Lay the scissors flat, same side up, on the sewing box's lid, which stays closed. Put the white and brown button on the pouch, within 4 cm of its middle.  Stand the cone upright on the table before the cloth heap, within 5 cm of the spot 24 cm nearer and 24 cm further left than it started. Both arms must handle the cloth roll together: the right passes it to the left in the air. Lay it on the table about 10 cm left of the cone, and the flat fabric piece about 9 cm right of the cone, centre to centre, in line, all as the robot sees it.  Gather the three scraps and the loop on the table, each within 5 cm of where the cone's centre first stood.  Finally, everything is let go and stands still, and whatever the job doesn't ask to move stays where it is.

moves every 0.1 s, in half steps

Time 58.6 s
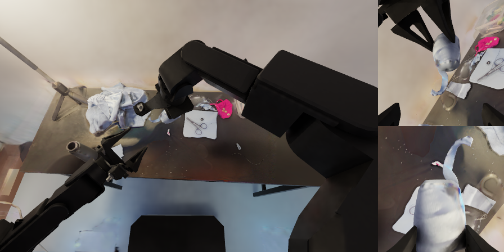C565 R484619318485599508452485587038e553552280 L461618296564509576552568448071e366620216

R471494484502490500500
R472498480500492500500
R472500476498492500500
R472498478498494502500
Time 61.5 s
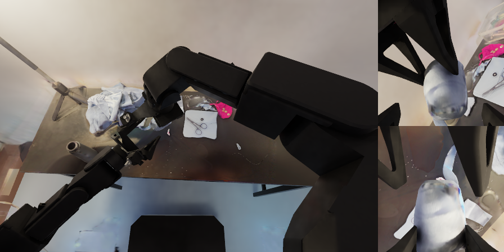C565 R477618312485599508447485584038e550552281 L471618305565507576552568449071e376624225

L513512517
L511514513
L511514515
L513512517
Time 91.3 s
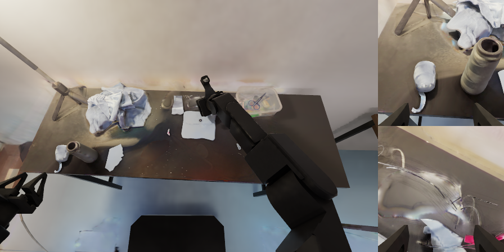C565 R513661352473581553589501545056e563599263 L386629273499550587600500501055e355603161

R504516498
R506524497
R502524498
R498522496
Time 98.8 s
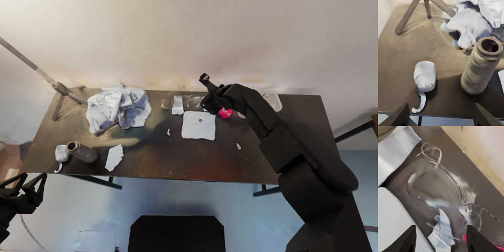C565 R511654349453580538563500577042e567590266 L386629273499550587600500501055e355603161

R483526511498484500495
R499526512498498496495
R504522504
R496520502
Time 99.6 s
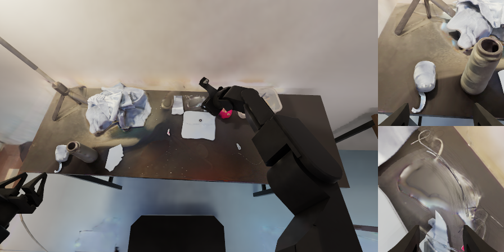C565 R512660351452580536561500580037e561589270 L386629273499550587600500501055e355603161

R486504499
R486504499
R486504499
R486504499
R488502501
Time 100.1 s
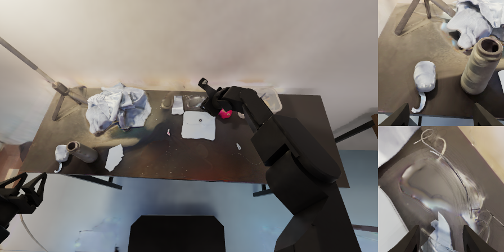C565 R511661351452580536560500580037e560589270 L386629273499550587600500501055e355603161

R492498501
R498498502
hold
hold
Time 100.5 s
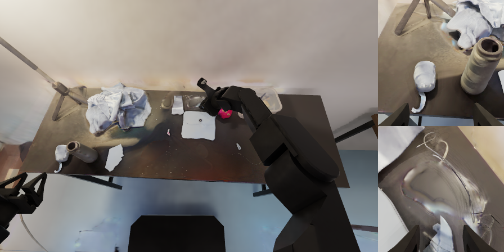C565 R511661351452580535560500580037e559589271 L386629273499550587600500501055e355603161

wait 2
R500506500
R498514500
R498518500
R496522498
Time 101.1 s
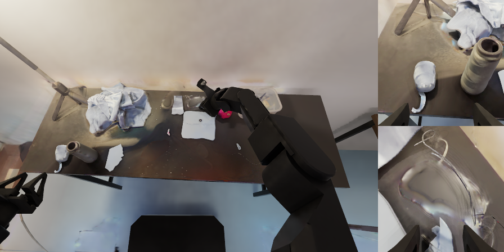C565 R510663351452580536560500580037e558589271 L386629273499550587600500501055e355603161

R500526498
R502524498
R504520496
R502518494
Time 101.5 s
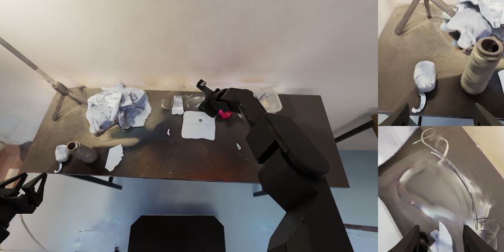C565 R510664352451579536559500581037e555589272 L386629273499550587600500501055e355603161

R501516494
R501516494
R501516494
R501514492
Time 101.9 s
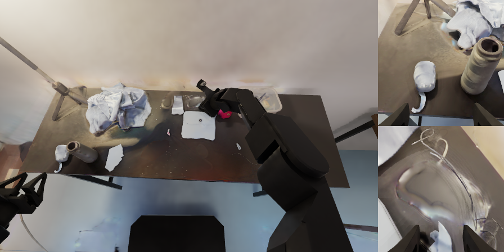C565 R510664352451579536559500581037e555589272 L386629273499550587600500501055e355603161

R501512492
R501512492
R501512492
R503510492
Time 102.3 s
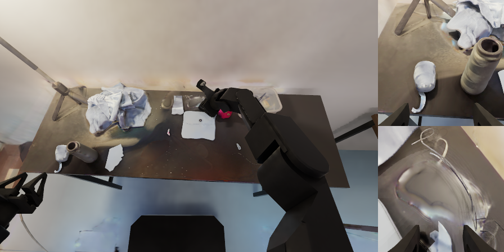C565 R510664352451580536559500580037e555589272 L386629273499550587600500501055e355603161

R503510492
R501510492e494506499
R503508492e494506499
R503510492
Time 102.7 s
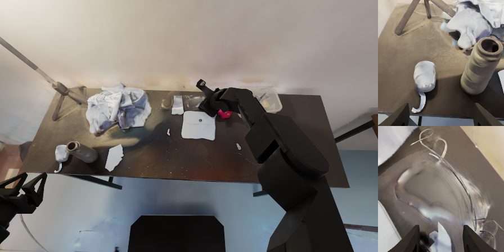C565 R510664352452580536560500580037e555589272 L386629273499550587600500501055e355603161

R501510492e492506499
R503510492
R503510492498498500495
R503510492498498500495
R504510494498500498495
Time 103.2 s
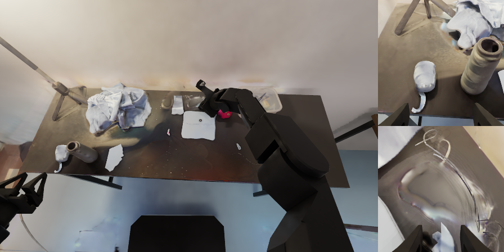C565 R509664352451579536559500581032e555589272 L386629273499550587600500501055e355603161

R504508496498500498495
R504508496498500500495
R506508497498502498495
R506508499498502498495
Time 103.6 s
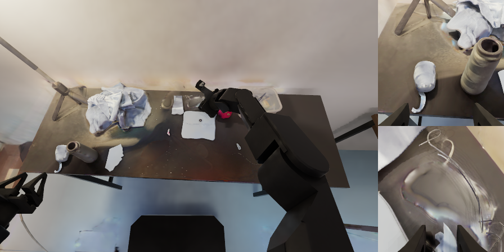C565 R509664351451580535558501581025e555589272 L386629273499550587600500501055e355603161

R508508499498502498495
R508508499498502500495
R508508499500502498495
R508508501500502498495
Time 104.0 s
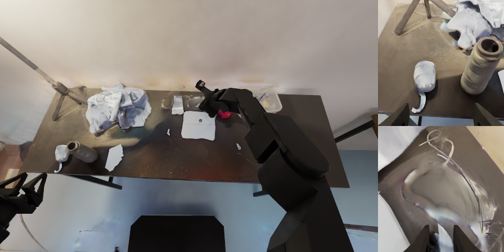C565 R509664351450579535558501581020e555589272 L386629273499550587600500501055e355603161

R506508499498502498495
R506508497498502498495
R506508497498502498508
R506508497
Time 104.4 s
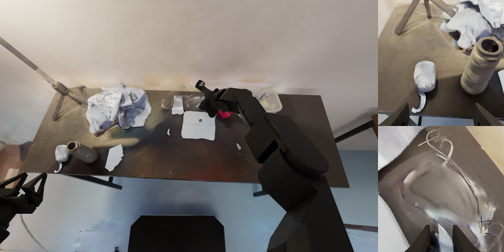C565 R509664351451580535558500581019e555588272 L386629273499550587600500501055e355603161

R506508497
R506508497
R506508497
R506508497
R506508497
R506508497
R506508497
R512502505
R515496513
R517482515
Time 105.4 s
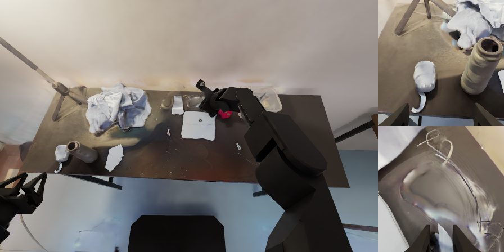C565 R510664352451580534558501581019e554588273 L386629273499550587600500501055e355603161

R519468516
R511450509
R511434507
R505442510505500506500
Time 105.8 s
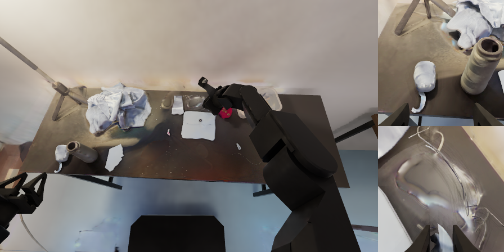C565 R513661351454583533559501580019e558587272 L386629273499550587600500501055e355603161

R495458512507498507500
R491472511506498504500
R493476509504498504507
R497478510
